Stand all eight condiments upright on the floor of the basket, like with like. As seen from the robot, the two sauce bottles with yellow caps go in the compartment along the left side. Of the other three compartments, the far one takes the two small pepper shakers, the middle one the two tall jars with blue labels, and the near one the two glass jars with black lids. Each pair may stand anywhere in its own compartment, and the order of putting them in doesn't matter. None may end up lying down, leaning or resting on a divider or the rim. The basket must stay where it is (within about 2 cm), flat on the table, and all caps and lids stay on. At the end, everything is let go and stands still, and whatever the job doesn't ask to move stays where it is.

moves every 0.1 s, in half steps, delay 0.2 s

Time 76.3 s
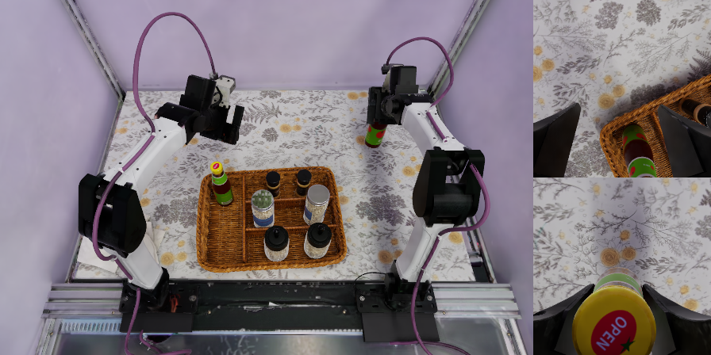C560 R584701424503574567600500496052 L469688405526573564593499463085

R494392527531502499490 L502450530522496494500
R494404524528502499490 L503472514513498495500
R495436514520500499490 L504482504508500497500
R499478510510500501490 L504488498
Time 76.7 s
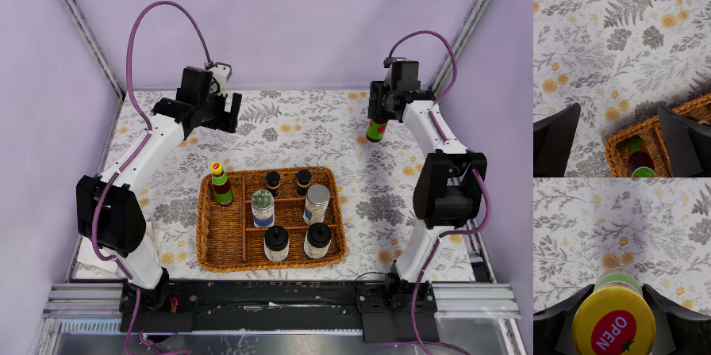C560 R583690426504567574600500494052 L469681410525565572594500467085

R500512508 L503494497
R502526507 L501502496
R502528504 L501508496
R502526504 L501512496
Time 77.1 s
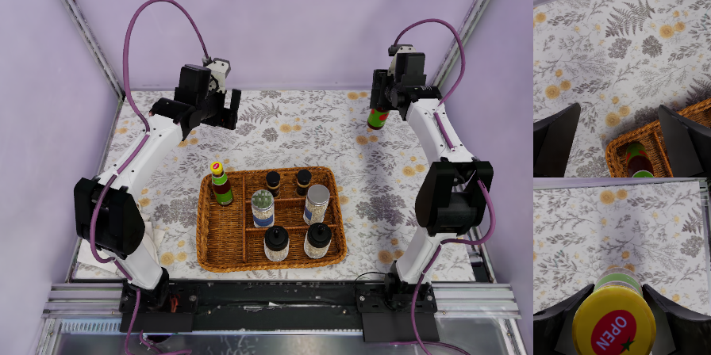C560 R583683427505562578600500494052 L469678411526562574594500467085

R502526504 L500512494
R500526503 L500512494
R501524501 L500512494
R501516499 L500512494
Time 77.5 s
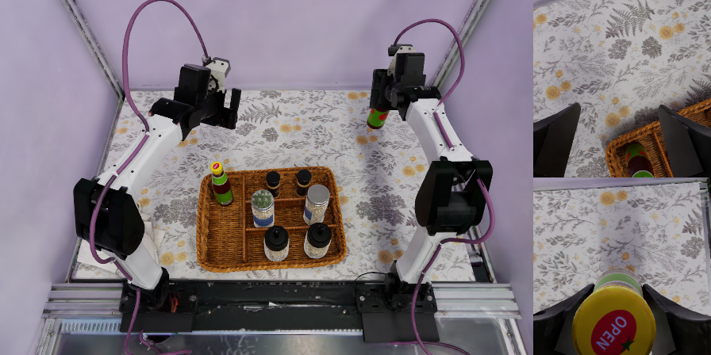C560 R583684427505562578600500494052 L469678411526562574594500467085

R501508496 L500512494
R498504496 L501510496
R498504496 L500508497
R498502496 L499504499
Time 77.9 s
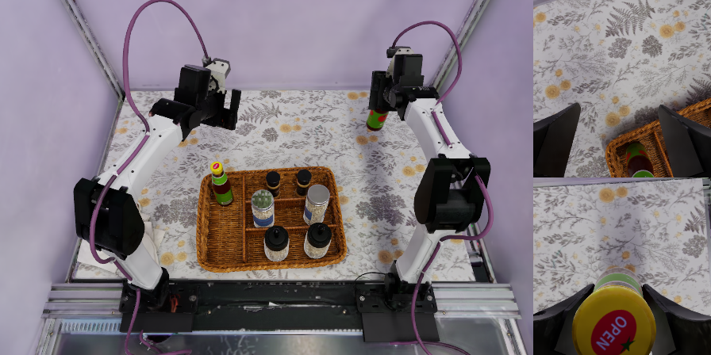C560 R583686428505563577600500494052 L469678411526562574594500467085

L499504499
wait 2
R493494487
R484492479
R462478456
R438456435503496500490
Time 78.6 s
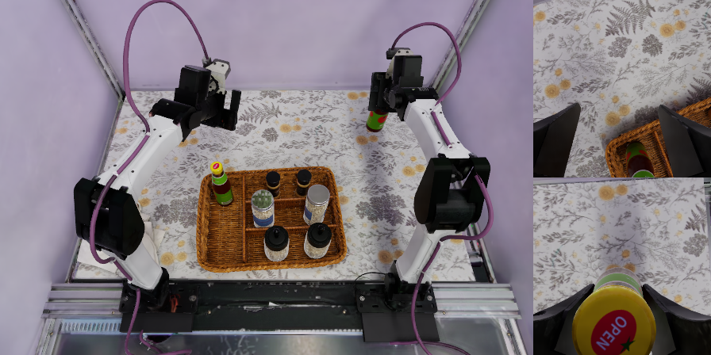C560 R583688427505565576600500494052 L469679411526563574594500467085

R404422412506490500490
R387398398508486500490
R383394391508482500490
R387410390503480500490
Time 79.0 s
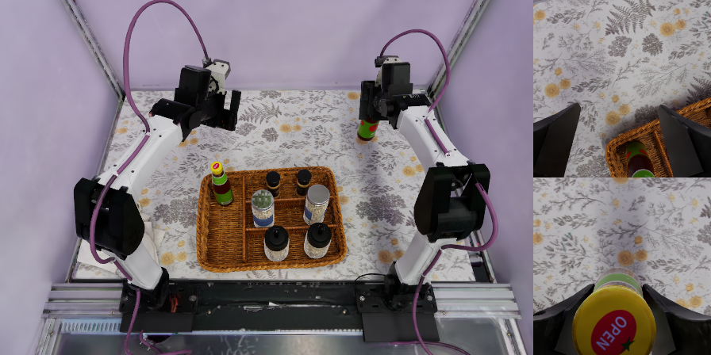C560 R569684418499565576600500501052 L469679410526563573594500467085

R395436387496476496490
R402456385491474495490
R408462382491472495490
R409454381496470496490
